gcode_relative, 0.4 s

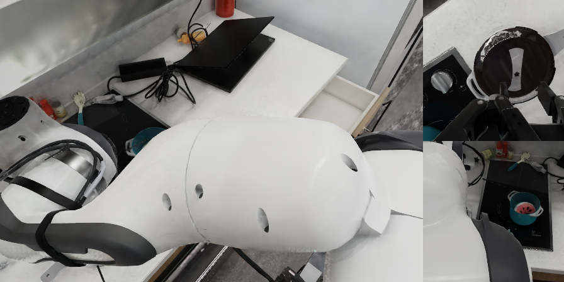R 615 170 131, 2 2 -100, 52 86 3, 40. Camera 232 193 767, 39 -46 -80, -76 -65 0

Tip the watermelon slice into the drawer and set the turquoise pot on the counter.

G91 G1 X10.9 Y-57.6 Z-1.2 A-5.6 B-8.7 C-1.0 S40.0
